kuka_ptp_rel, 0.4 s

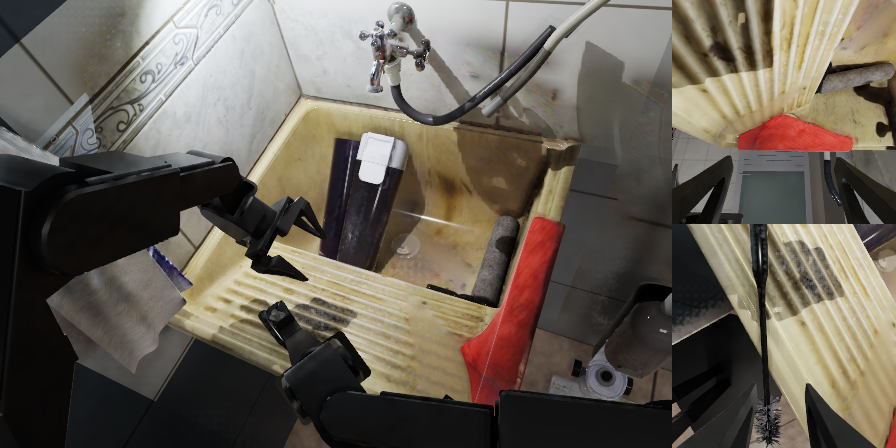R joints -98 24 91 -129 -99 -44 63, 325 15 348, 20 34 -92, 87 -49 1, 36. L joints -52 -179 -6 79 -91 49 -46, 489 125 347, 5 -66 -75, 100 7 1, 79. Camera 211 -217 986, 44 41 -80, 43 -88 -21

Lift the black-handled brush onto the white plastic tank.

R: PTP_REL {A1 0.02, A2 -0.11, A3 0.13, A4 0.04, A5 0.14, A6 0.47, A7 0.05}
R: GRIP(35.5)
L: GRIP(79.9)
